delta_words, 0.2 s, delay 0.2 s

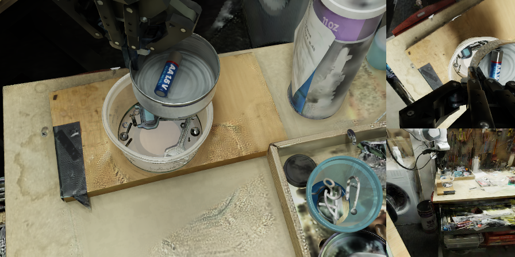R -55 412 291, 1 100 0, 95 -1 -31, 4. Camera 562, 0 89 45, 100 0 0

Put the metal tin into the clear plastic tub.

R left 12 down 2 near 15 tipaway 0 close 4
